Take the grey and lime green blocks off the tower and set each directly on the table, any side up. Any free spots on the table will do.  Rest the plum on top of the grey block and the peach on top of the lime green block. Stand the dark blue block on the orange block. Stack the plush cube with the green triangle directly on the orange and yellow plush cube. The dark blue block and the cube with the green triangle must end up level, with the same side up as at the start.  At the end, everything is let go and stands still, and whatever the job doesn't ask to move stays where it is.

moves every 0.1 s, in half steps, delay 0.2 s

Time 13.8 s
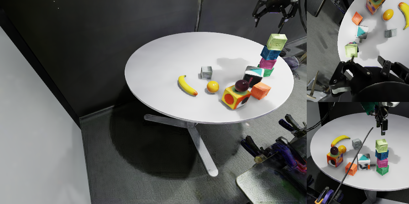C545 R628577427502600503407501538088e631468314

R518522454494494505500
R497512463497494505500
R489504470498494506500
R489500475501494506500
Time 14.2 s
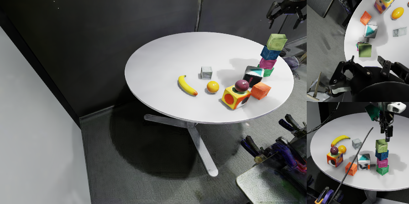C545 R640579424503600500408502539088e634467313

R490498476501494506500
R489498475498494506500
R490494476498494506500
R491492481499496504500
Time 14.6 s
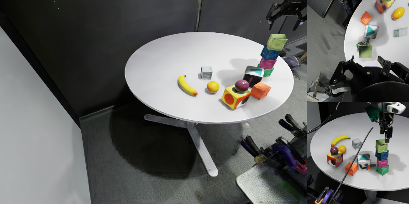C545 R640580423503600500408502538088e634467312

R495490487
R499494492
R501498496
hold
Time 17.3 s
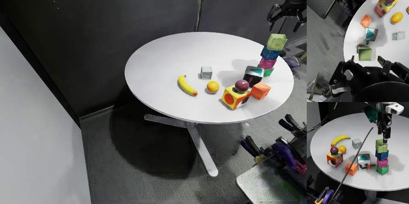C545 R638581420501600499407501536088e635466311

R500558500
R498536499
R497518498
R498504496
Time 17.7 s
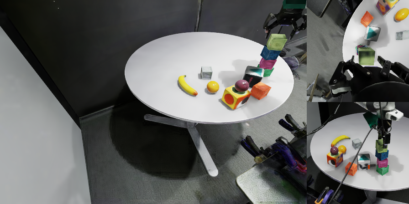C545 R639590421501600498407502537088e634469316

R498500496
R498498496
R497500493
R499498492
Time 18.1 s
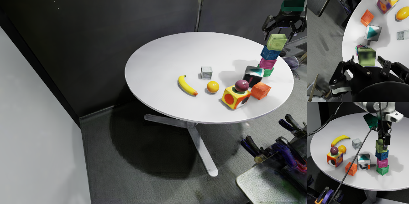C545 R639591422501600499407502537088e633469317

R499496492
R497494493
R499494494
R500496497
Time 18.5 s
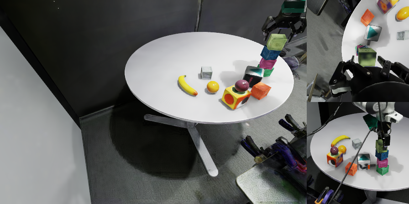C545 R638592421501600499407501536088e634469316

hold
hold
hold
hold
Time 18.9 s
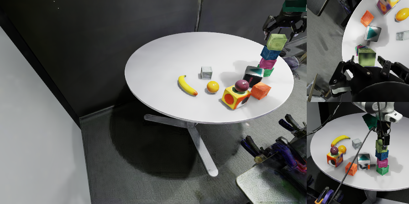C545 R638591420500600500407500536088e634469315

R499500502500500500460
R499500502500500500460
R499500502500500500460
R500500503500500500460
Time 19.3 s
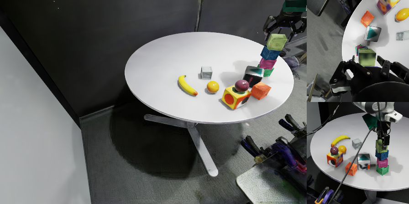C545 R638591420500600500407500536080e634469315

R500500503500500500460
R500500503500500500460
R500500503500500500460
R500498503500500500460
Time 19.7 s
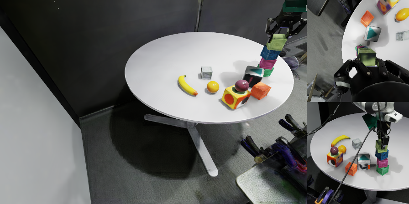C545 R638591420500600500407500536054e634468315

R499480502500500500460
R498462503
R475446511
R452438519499498502490
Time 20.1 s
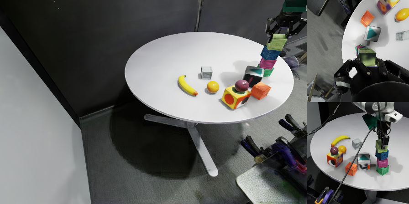C545 R638590421500600500407500536054e634468315

R412458533497494500490
R380484544496494499490
R365518551495494497490
R365548558495494497490
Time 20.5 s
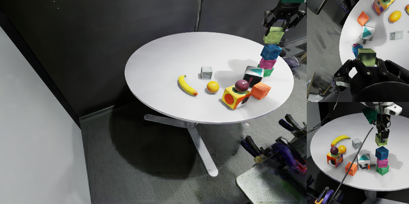C545 R631583424499600502406498533054e633468314

R382582558493494495490
R401604559493494495490
R423628556496494495490
R434644554498492496490
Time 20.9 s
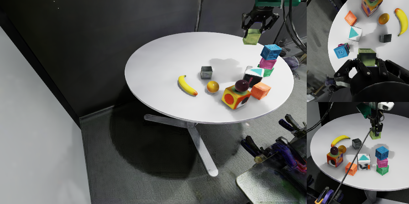C545 R610588430498600501404498527054e627473320

R453658545498494496490
R463666538500492497490
R478650531500494497490
R486632527
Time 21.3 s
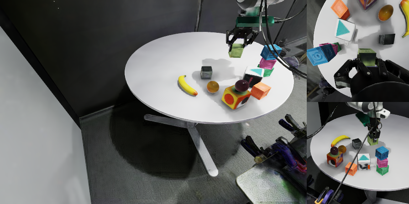C545 R601608434499600500402499522054e622484331

R491596523
R493568520
R494542518
R494530515
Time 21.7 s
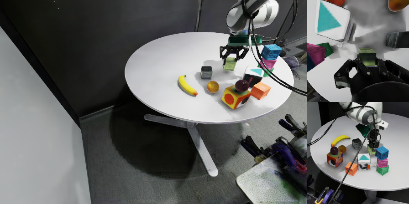C545 R599627435500600499402500520054e619495339

R495520514
R495514511
R496512509
R497512508
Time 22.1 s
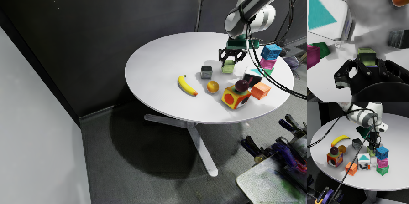C545 R599630436500600499402500520054e618498341

R497512508
R497512508
R498512506
R498508506
R499504502
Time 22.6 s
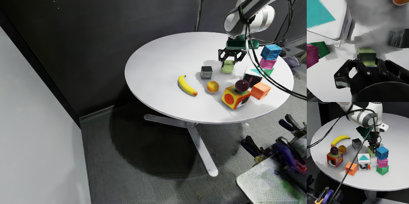C545 R599631437500600500402500520054e618498341

R499504502
R499504502
R500502500501498498534
R500502500501498498534
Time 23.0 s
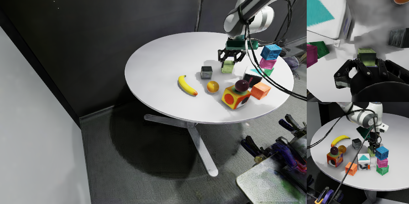C545 R599631437500600500402500520054e618499341

R500500500501498498534
R501500498500500500526
R500478500500500500518
R500458500500500500509
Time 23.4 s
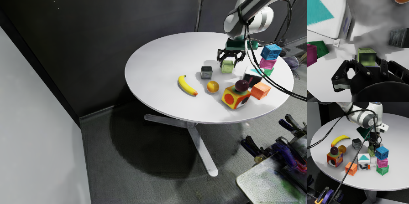C545 R599632437500600500402500519074e618499341

R502418497
R508382489498498499500
R523346475497492498500
R540324465497488498500
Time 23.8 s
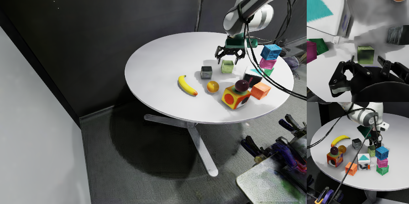C545 R598628440499600501402499519088e619498341

R565330451495486497500
R587346437496484495500
R612376423496482495500
R626400413496482495500
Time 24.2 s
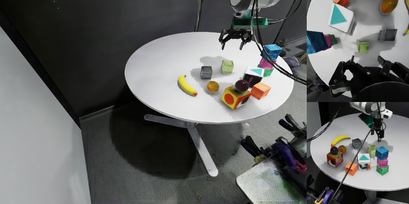C545 R600605441498600502401498514088e622487334

R643424403495482494500
R655438397495480494500
R647466398496482495500
R635486400495484497500
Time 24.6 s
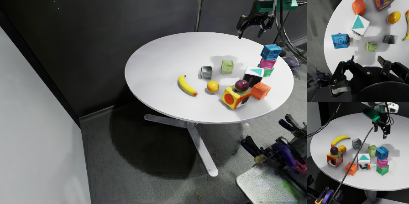C545 R618591436498600502400498505088e629477326

R594512417497490498500
R558530436500492497500
R525526454
R508514464
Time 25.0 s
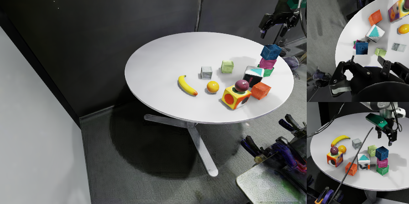C545 R637590427499600499400499498088e635472320

R503500472
R502492477
R502492480
R502490480
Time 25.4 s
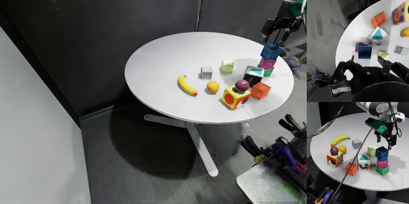C545 R639594425499600499400499497088e636471320

R503490482
R502492487
R503496492
hold
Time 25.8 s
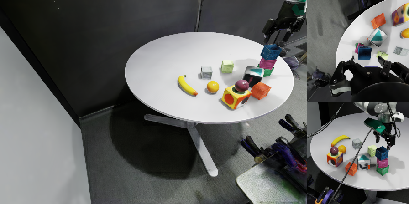C545 R639593422499600500400499496088e636470318

hold
R502504504
R501502506
R501502506
